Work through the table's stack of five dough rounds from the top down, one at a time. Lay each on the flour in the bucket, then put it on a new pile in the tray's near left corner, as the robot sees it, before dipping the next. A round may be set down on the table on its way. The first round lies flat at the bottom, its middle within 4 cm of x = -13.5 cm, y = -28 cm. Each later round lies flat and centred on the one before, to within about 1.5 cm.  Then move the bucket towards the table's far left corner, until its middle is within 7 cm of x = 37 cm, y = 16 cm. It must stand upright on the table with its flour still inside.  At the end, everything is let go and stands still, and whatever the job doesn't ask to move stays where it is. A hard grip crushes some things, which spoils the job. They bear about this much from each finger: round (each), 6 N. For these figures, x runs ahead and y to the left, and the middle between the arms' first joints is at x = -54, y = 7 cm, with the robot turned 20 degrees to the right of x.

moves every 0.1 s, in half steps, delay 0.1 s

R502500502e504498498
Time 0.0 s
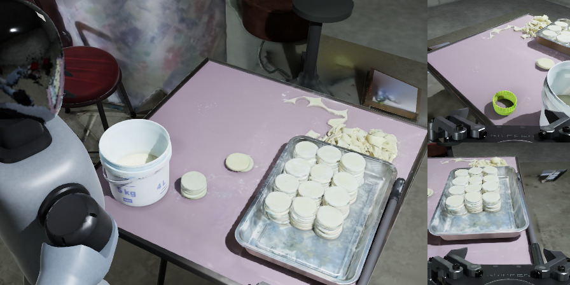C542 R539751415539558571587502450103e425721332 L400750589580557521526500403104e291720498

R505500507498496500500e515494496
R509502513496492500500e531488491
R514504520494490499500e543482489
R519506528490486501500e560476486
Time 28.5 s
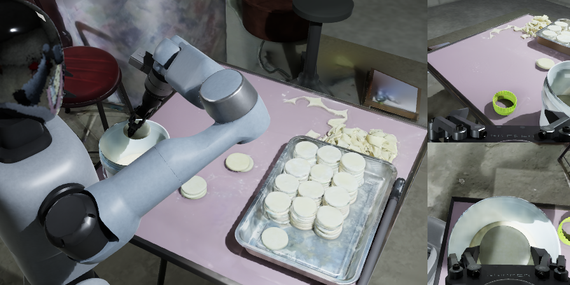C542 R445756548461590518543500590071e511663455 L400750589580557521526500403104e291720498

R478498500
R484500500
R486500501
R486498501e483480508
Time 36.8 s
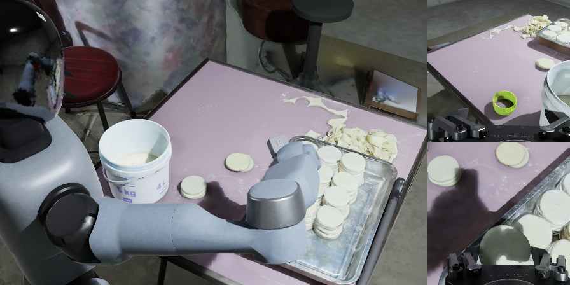C542 R534784508486589543595499533071e524676397 L400750589580557521526500403104e291720498

R517520472500508502500e498508482
R505504494
hold
R504502498
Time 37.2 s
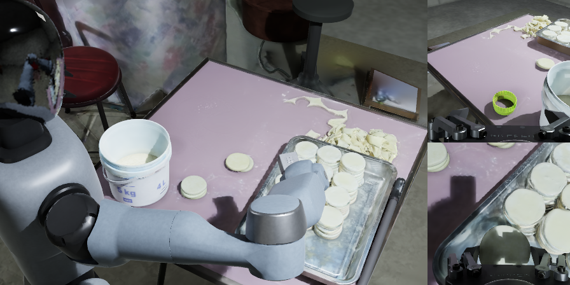C542 R539790499489590543597501525071e523678391 L400750589580557521526500403104e291720498

R504502498
R504502498
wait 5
R502536500e506512515
R502604500e518540538
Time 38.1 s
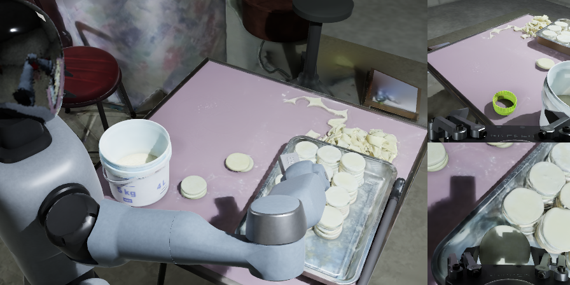C542 R540791499489589543597500524071e523679392 L400750589580557521526500403104e291720498

R495626493e519550544
R491574491e509528525
R500514500
R502496504
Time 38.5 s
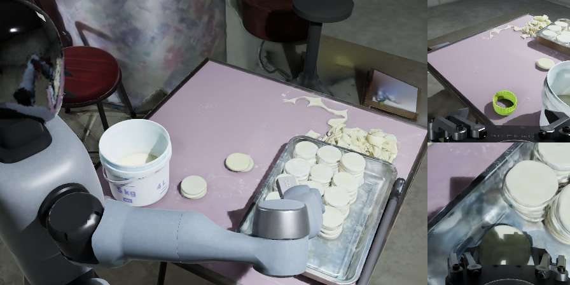C542 R539808498489590543597501524071e526685397 L400750589580557521526500403104e291720498

R500498504
R500496504
R500496504
R500498504
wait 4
R502498500500500500513
R502500500500500500513
R500500500500500500510
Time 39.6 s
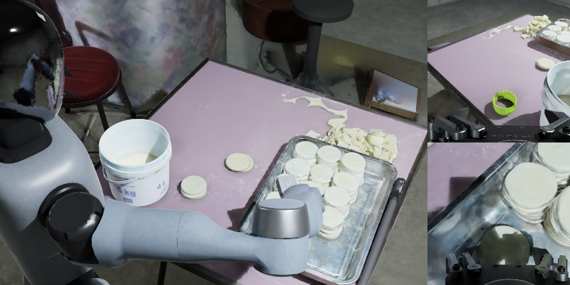C542 R540808499489590543597500524077e526685398 L400750589580557521526500403104e291720498

hold
hold
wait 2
R498484500
R500468500
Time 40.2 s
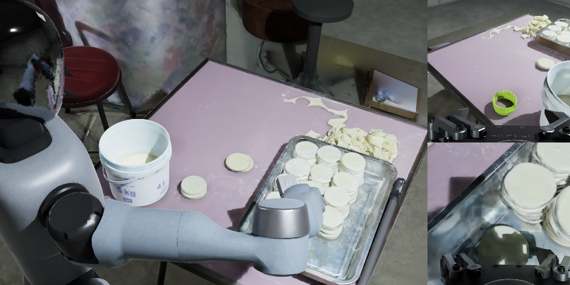C542 R540807499489590543597500524083e526685397 L400750589580557521526500403104e291720498

R502442500
R500424500
R495414506
R493416509e485452486
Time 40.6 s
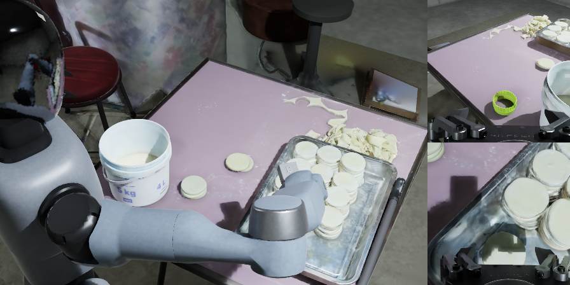C542 R540797499489590542597501524083e524681394 L400750589580557521526500403104e291720498

R491422509e485450494
R493428505
R496460502
R498488500
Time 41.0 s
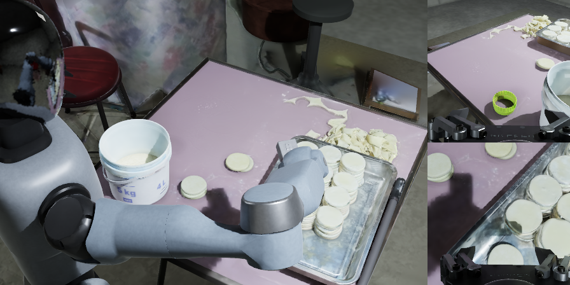C542 R538780501489590543597500524083e521672391 L400750589580557521526500403104e291720498

R498502496
hold
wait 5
R497504512498494498500e504498517
R481512542498480496500e512496554
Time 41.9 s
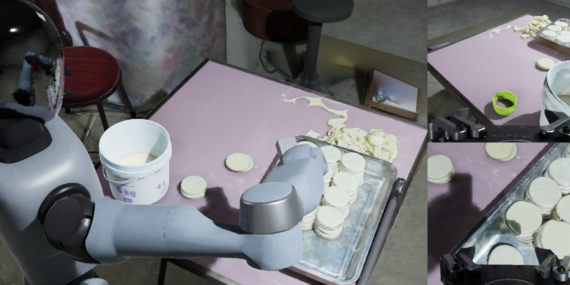C542 R538780501489590542597500525083e521671393 L400750589580557521526500403104e291720498

R457524584499460494500e521500603
R423540615497444494500e521512643
R385556633496434496500e514528670
R349566633498428500500e499544681
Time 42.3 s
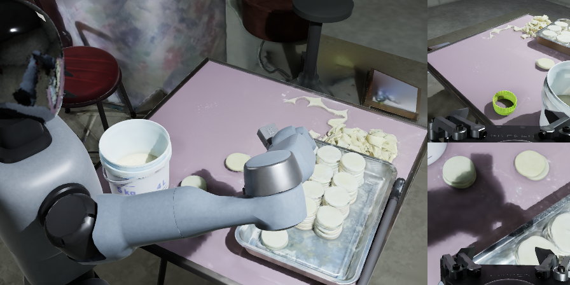C542 R525786519480591536584497554083e524672414 L400750589580557521526500403104e291720498

R328570618500428504500e483558673
R327564596499434508500e472562652
R352548569499448508500e468556615
R409528541502470504500e477536566
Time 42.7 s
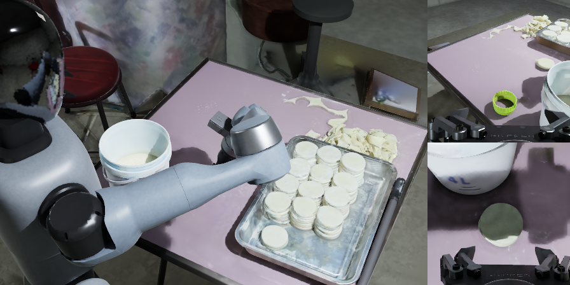C542 R490798540462591520547500588083e521682446 L400750589580557521526500403104e291720498

R466512516502490502500e491514523
R496504504
hold
hold
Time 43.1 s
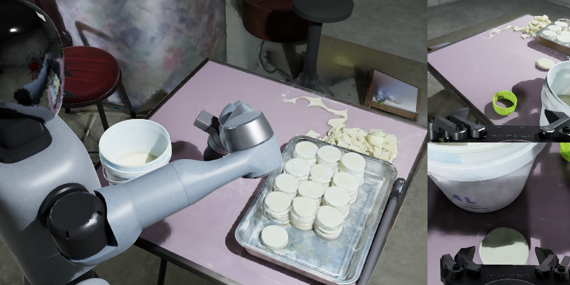C542 R483801543460590517539500592083e518686453 L400750589580557521526500403104e291720498

hold
R498504502
R498508502
R496510500
R498512500
R498512500e507522493
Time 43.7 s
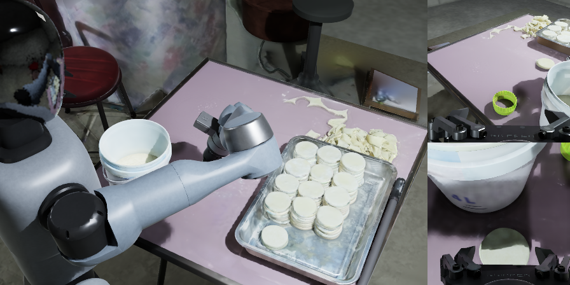C542 R482802544459590517539500592083e518687454 L400750589580557521526500403104e291720498

R500512500e507526491
R498508502
R502508502
R502508502
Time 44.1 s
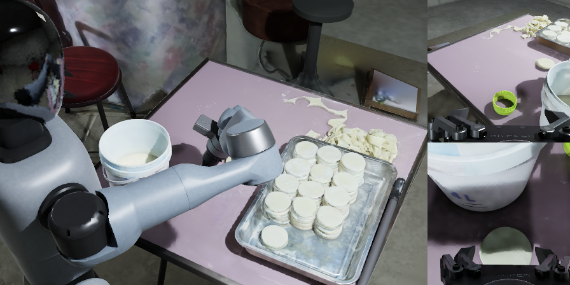C542 R482804543459590517539501592083e519690453 L400750589580557521526500403104e291720498

R502510502
R500508502e505520492
R500506500e505518492
hold
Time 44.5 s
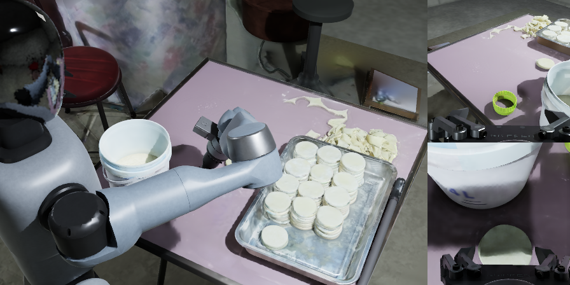C542 R482806543460590517539500592083e519693453 L400750589580557521526500403104e291720498

hold
hold
R502498502500500500495
R502498500500500500495
R500500500500500500495
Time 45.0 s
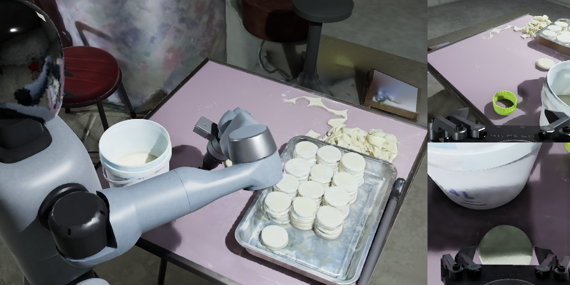C542 R482806543459590517539500592081e520693452 L400750589580557521526500403104e291720498

R500500500500500500495
R500500500500500500495
R500500500500500500495
R500500500500500500495
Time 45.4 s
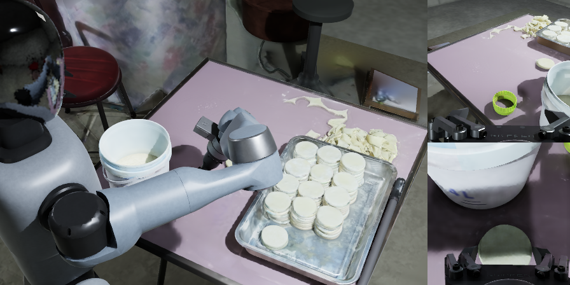C542 R482806543459590517539500592075e520693452 L400750589580557521526500403104e291720498

hold
hold
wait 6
R500484500
R500468500
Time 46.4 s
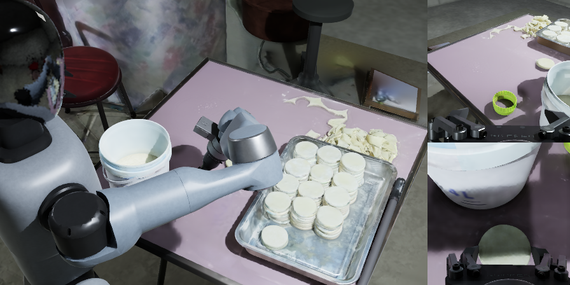C542 R482806543459590517539501592072e520692452 L400750589580557521526500403104e291720498

R500428504
R500398504
R499386506502502498500
R498390504e503450470
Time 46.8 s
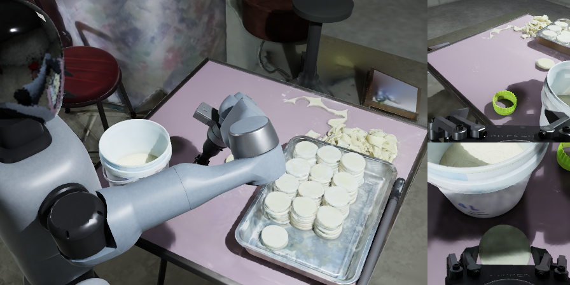C542 R483791543460590517540501592072e520685449 L400750589580557521526500403104e291720498

R496390502e501454472
R500388504502502500500
R481398506
R463410506
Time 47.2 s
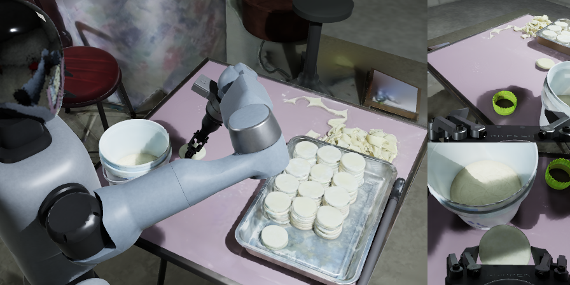C542 R482770543460590517542501591072e520675444 L400750589580557521526500403104e291720498

R431426503
R413436505502500500500
R401444504
R403444502
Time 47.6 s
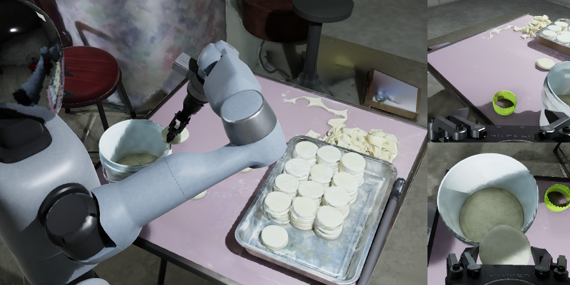C542 R471757544460590518543501590072e518668444 L400750589580557521526500403104e291720498

R403442502500500500500e466444518
R405442504e460436520
R423454502
R434460501500500498500
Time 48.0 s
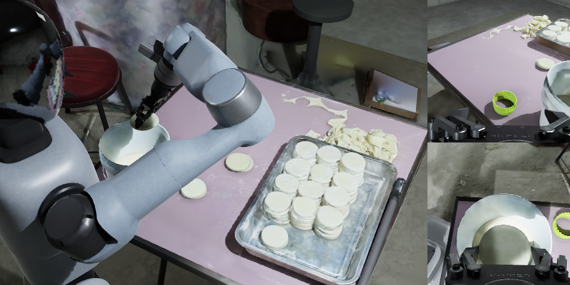C542 R450744545460590518544501590072e511658448 L400750589580557521526500403104e291720498

R462476502e475464505
R486490501e482472500
R506502501
hold
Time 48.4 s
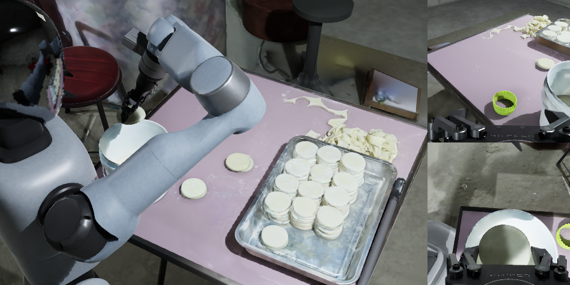C542 R443740545460590518544501590072e508653450 L400750589580557521526500403104e291720498

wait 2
R502516504e504508504
R506562517e512538523
R507624525498502500500e519576544
R501672524e522610559
